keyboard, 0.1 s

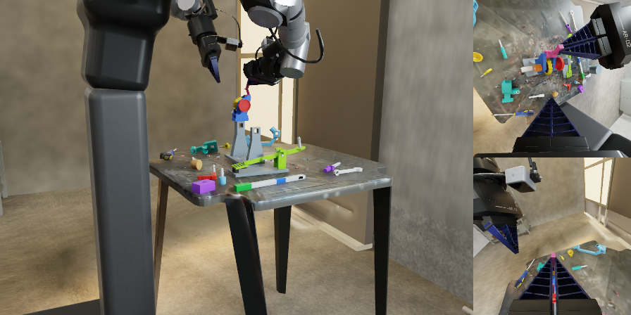R 43 69 1444, -42 26 87, 90 28 34, 6. L -60 60 1454, 35 85 -40, 19 -48 -86, 0. Camera 325, 0 22 98, 100 0 0

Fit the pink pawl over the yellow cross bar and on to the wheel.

R> a3 s1 i1 l4 x6
